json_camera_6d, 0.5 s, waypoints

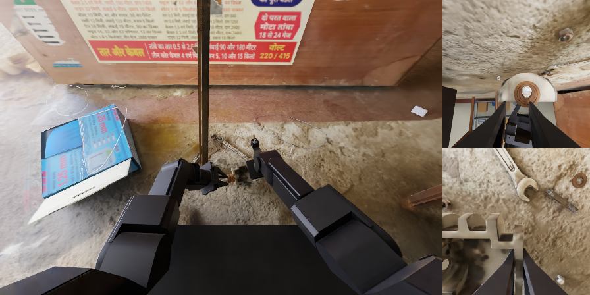R 141 97 779, -4 33 94, 97 -20 11, 8. L 14 125 736, 74 21 64, -15 -87 47, 26. Base. Camera 802, -1 -50 -86
{"right": {"position": [0.141, 0.097, 0.779], "rotation": [-0.227, -0.921, 0.317, 0.973, -0.203, 0.108], "gripper": 0.008}, "left": {"position": [0.014, 0.125, 0.736], "rotation": [-0.652, 0.444, 0.614, -0.153, -0.871, 0.467], "gripper": 0.026}, "base": [0.000, 0.000, 0.000]}

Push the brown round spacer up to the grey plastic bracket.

{"right": {"position": [0.137, 0.109, 0.797], "rotation": [-0.229, -0.920, 0.319, 0.972, -0.203, 0.115], "gripper": 0.000}, "left": {"position": [-0.005, 0.113, 0.716], "rotation": [-0.647, 0.440, 0.623, -0.158, -0.876, 0.455], "gripper": 0.028}, "base": [0.000, 0.000, 0.001]}
